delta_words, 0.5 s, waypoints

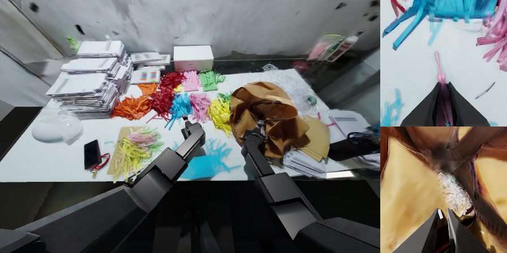R 410 614 284, 57 64 51, 79 -25 -56, 19. L -8 623 303, -16 93 34, 90 0 43, 20. Base. Camera 641, 0 87 49, 100 0 0

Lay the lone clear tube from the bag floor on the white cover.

R down 2 close 15 L up 1 away 1 close 5 B500500500
